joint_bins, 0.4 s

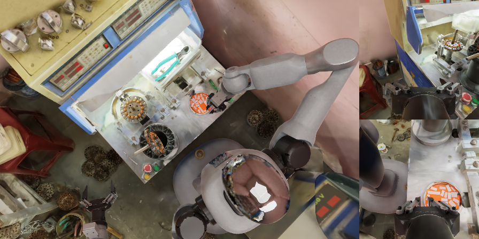R joints -120 -31 72 126 47 -30 -39, 292 -121 24, -5 35 -93, 99 14 0, 19. L joints 137 -50 -111 -124 -58 29 45, 295 438 167, 75 -32 -58, -39 -92 0, 101. Camera 189 106 1344, 11 -7 -99, -57 -82 -1

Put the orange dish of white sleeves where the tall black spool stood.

132 123 121 128 132 130 134 0 128 128 128 128 128 128 128 255
